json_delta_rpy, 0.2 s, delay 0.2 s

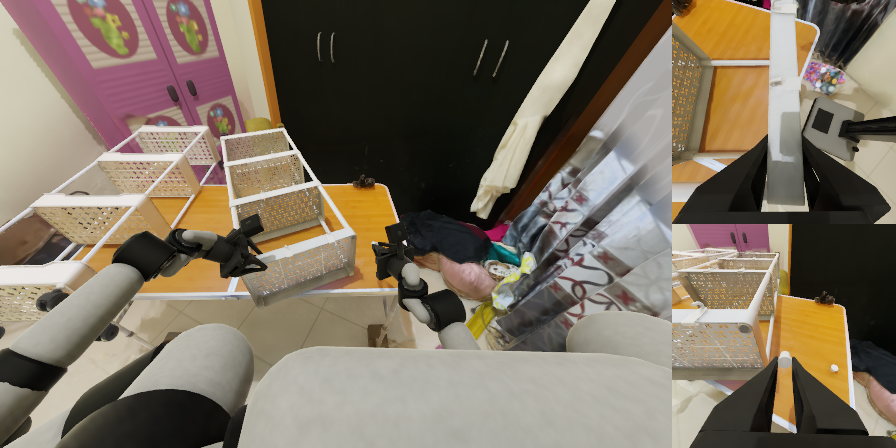R 473 -45 170, 86 38 -33, 40 -92 -1, 17. L 402 258 188, 26 -58 -77, -91 -41 0, 35. Base. Camera 66 60 657, 71 2 -70, 2 -100 0

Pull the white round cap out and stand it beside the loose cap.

{"right": {"position": {"x": 9.6, "y": -20.4, "z": -7.6}, "rotation": {"roll": -3.8, "pitch": 6.9, "yaw": -0.1}, "grip": 0.03}, "left": {"grip": 0.25}}
